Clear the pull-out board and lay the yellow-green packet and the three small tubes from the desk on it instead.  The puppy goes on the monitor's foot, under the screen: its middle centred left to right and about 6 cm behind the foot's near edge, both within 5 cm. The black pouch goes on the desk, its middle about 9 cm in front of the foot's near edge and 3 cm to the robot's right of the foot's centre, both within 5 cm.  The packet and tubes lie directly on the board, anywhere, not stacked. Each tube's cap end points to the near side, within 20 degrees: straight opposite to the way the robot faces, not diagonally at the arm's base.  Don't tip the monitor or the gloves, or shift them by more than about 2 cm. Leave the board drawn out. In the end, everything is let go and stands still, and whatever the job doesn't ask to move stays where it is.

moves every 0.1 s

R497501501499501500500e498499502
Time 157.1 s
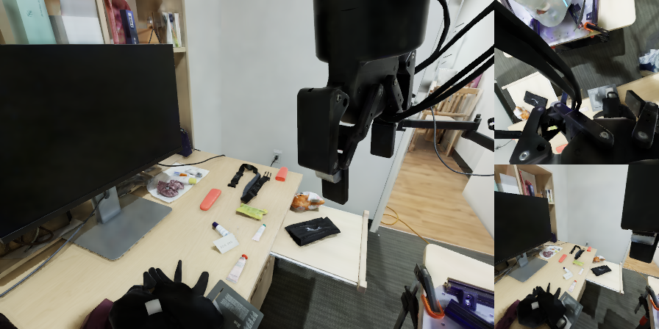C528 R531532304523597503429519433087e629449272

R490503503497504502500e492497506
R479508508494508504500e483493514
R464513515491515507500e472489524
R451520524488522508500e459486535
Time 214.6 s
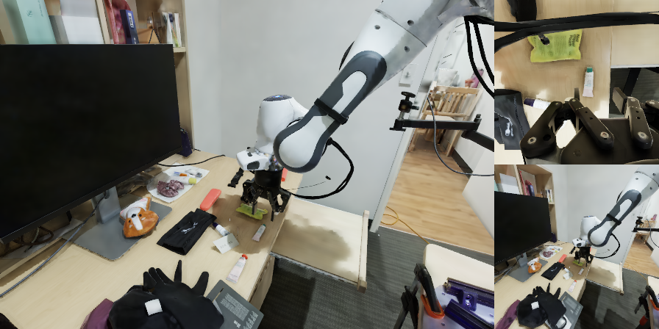C528 R519622398499600499590500456051e589475353

R495545500500502499483
R493541503501502499492
R492536506
R492529507
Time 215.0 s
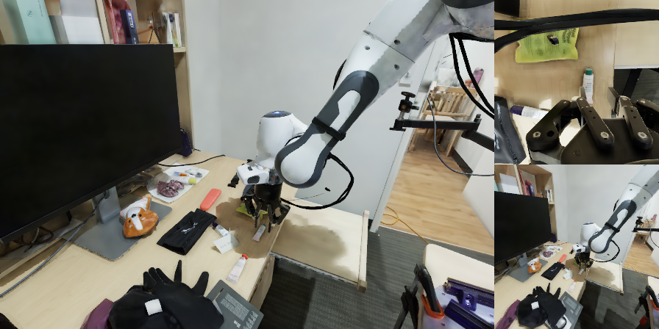C528 R519631396499600498590500456038e587481356

R492524508
R493519508
R493517508
R493514507
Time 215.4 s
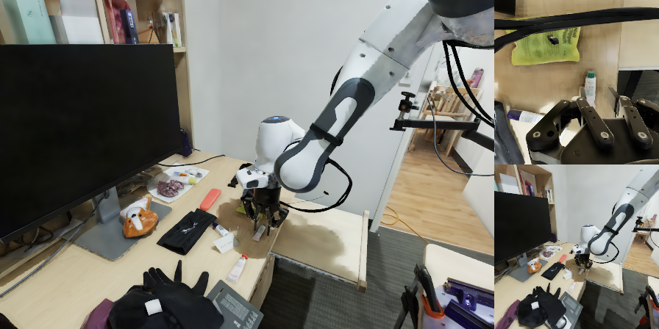C528 R519634397499600498590500456038e586483357

R494513506
R494512506
R494511506
R495511506
R495511506
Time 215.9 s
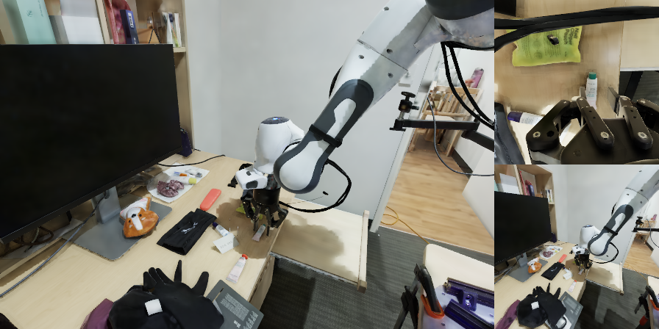C528 R518635397500600499590500455038e585484358

R495510505501501499461
R496508503501501500461
R497504502500501500464
R500501502500500500473
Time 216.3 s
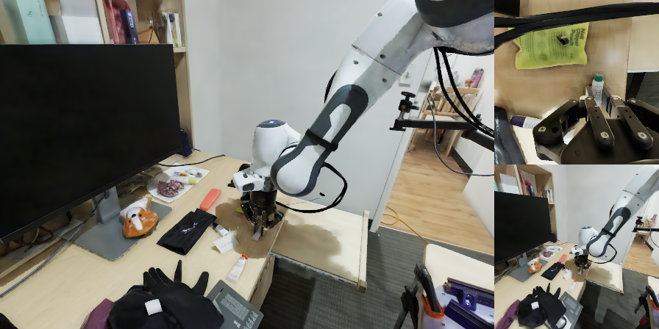C528 R517636398500600500589500454018e583486358

R502502500500500500482
R503502499499500499482
R503501499499500499482
R503501499
R503501499
R503501499
R503501499
R503495499
R503489499
R503473499
R502457499
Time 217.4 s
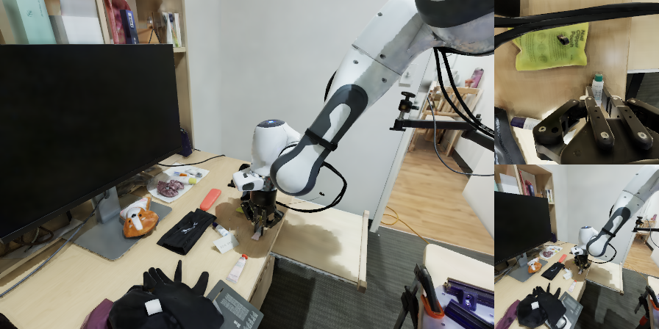C528 R517636399500600500589500454018e584485358

R502457498
R503463497
R505473494
R506481491
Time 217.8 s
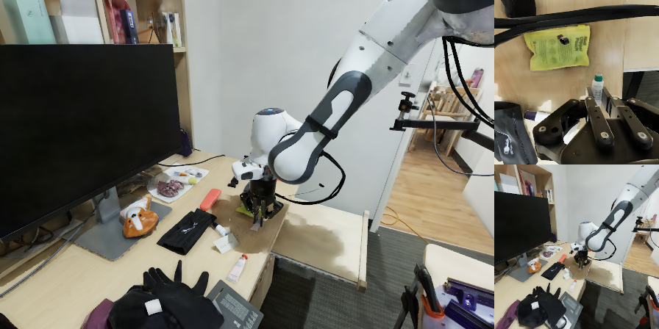C528 R516629401500600501588500453018e586482357

R505485490
R505485491
R504485493
R504488496
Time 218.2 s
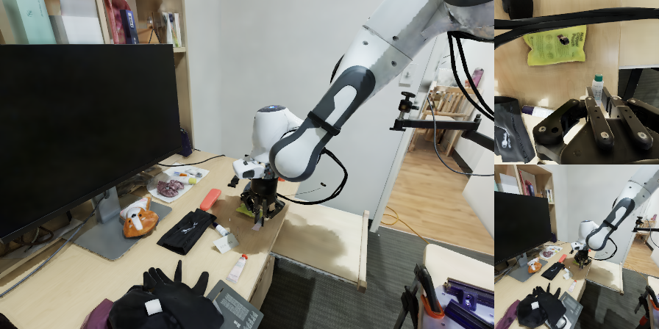C528 R517627399500600499589499454018e586480355

R502492498
R501497499
hold
R499503501
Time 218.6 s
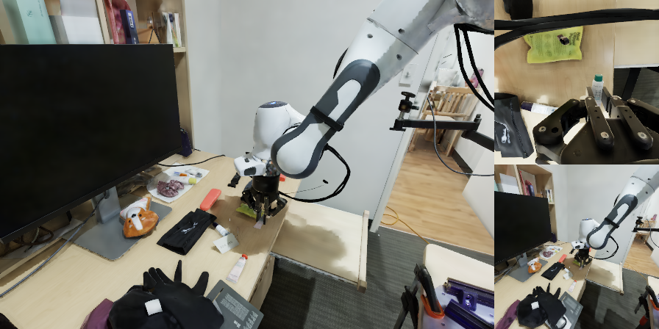C528 R518625398501600500589499455018e587477354

R498503501
R498503502
R498503502
R498503502
R498503502
R498503502
R498503502
R503503505500508501490
R509503509501516501490
R514502512501522501490
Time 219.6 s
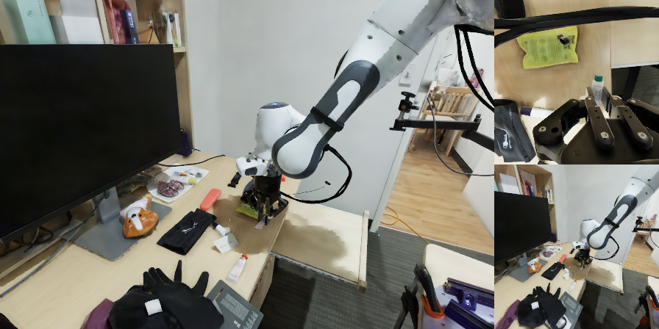C528 R520626399501600499585498448018e587478354

R517502512501526501490
R517500510502527501490
R518499507502528501490
R518498503502528501490
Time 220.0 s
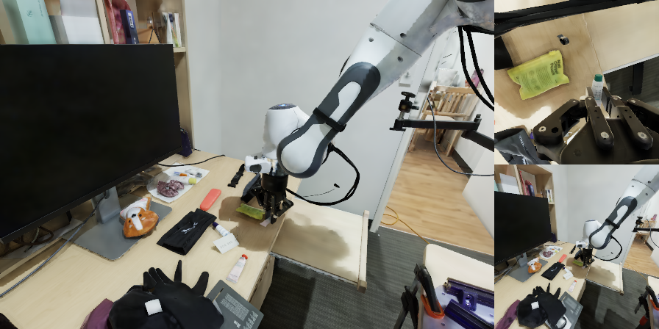C528 R525627402501600498569498428018e588478355

R518497500502528501490
R519496497503528501490
R520494496503528500490
R521493494503528500490
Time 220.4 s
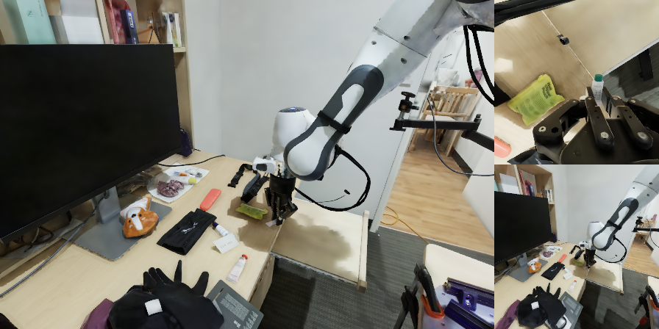C528 R531629403500600497548498412018e589477355

R521492493503528499490
R521492492503528499490
R521492491503528499490
R520493491503528500490
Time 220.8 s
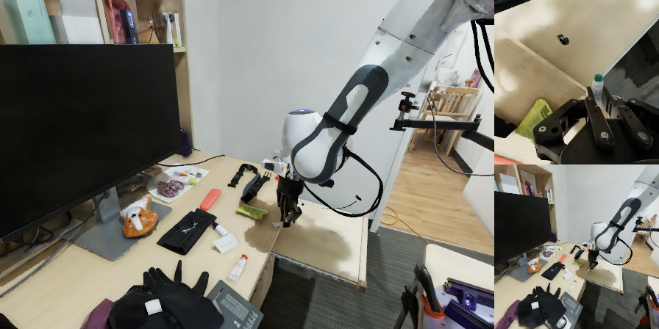C528 R537630402500600497523497403018e589475353

R520494492503528500490
R519495492503528500490
R518496492503528499490
R517500492503528499490
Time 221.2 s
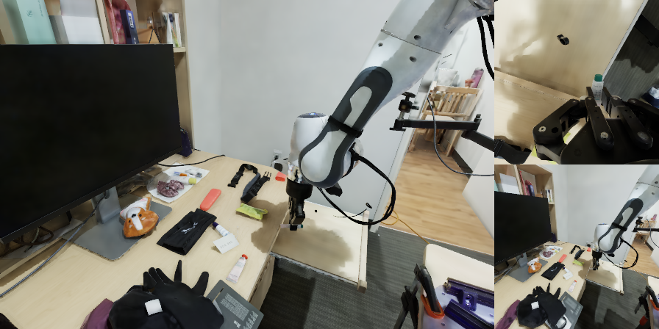C528 R543632400500600497496497400018e589474352

R516502493503528499490
R515514494503525500490
R513526495503521500490
R511534496503518500490
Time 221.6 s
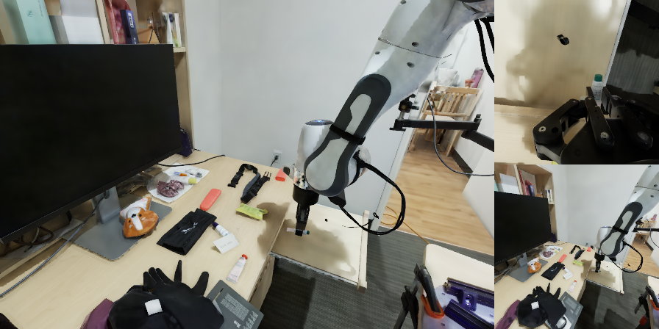C528 R548636399500600498473498404018e586476352

R506531497503513500490
R501529499503509500490
R497525503503506500490
R495522506503505500490
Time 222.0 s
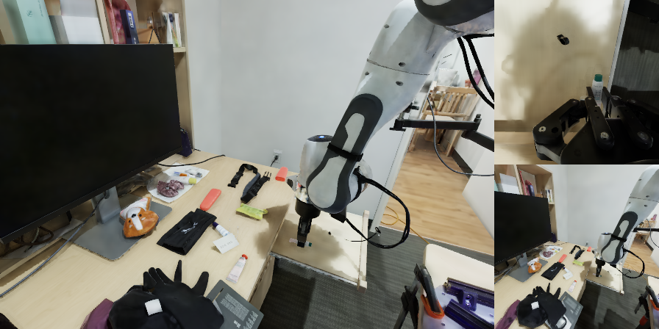C528 R550645397501600498466498406018e583482355

R495520507503504501490
R495517507502503501490
R496515506502503501490
R496513506503503500490
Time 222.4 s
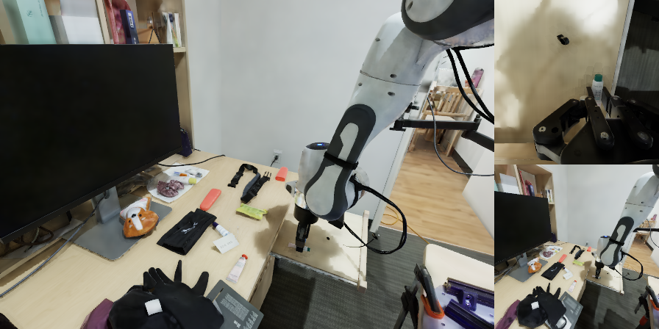C528 R550650397500600497465498406018e581486357

R496511506503503500490
R496511506503503500490
R496510506503503500490
R496507506503503501490
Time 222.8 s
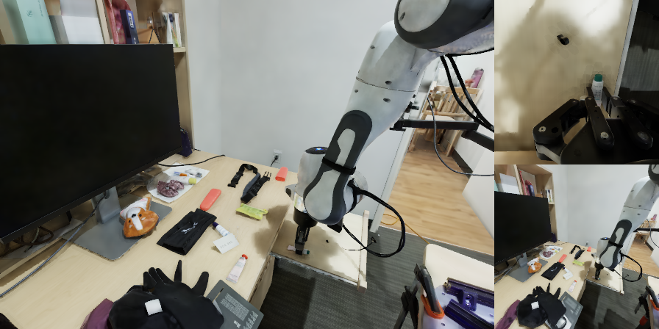C528 R550653397501600498464498407018e580488358

R496505506503502501490
R496502505503502501490
R496501505502502500490
R497500505502502500490
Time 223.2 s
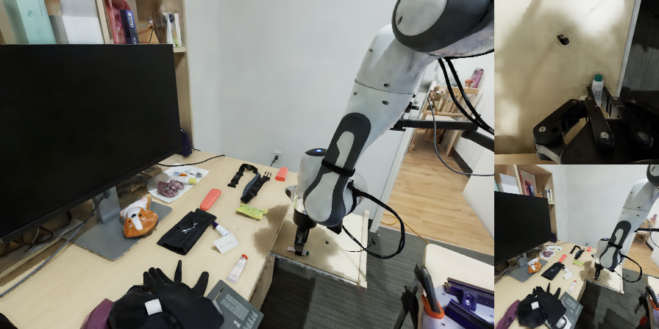C528 R550654397500600498463498407018e580489359

R497500505502502500490
R497500504
R498500502
hold
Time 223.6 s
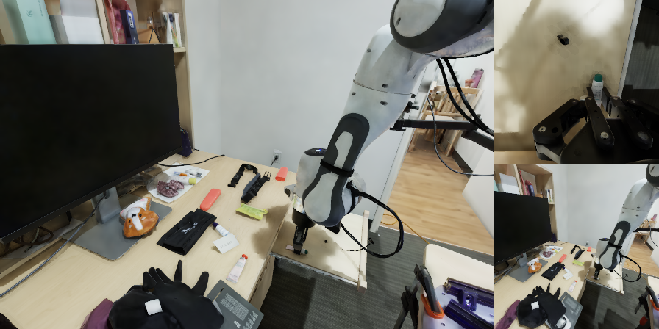C528 R549654398500600499462499407018e579490359

hold
hold
hold
hold
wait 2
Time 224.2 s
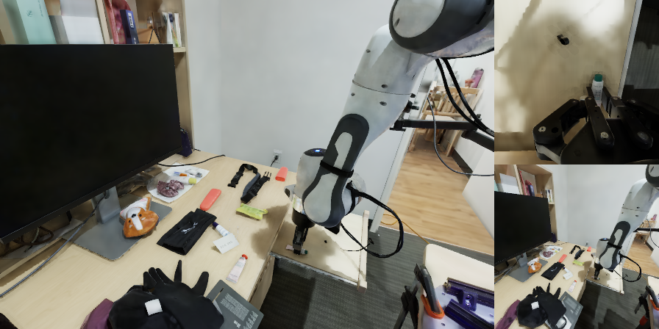C528 R549654398500600500462500408018e579490358

R500500500500500500518
R500500500500500500518
R500500500500500500518
R500500500500500500511
